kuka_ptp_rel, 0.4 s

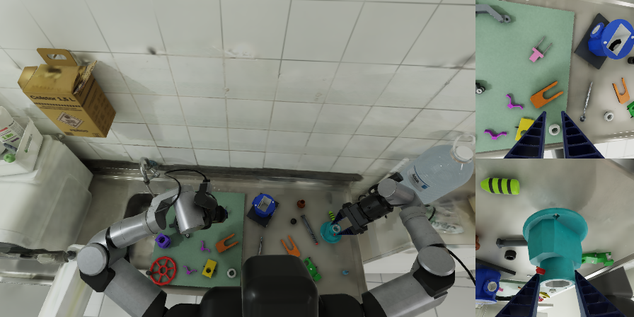R joints -70 -90 75 -74 -136 87 -26, 308 -346 100, -18 48 -86, -93 -37 -1, 40. L joints -90 78 -48 -122 106 88 17, 327 132 229, 21 -22 -95, 0 -98 22, 20. Camera 58 50 1170, 48 0 -88, -2 -100 -1

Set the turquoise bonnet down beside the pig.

R: PTP_REL {A1 1.23, A2 0.24, A3 0.66, A4 1.77, A5 0.33, A6 0.74, A7 -2.64}
R: GRIP(0.0)
L: GRIP(19.7)
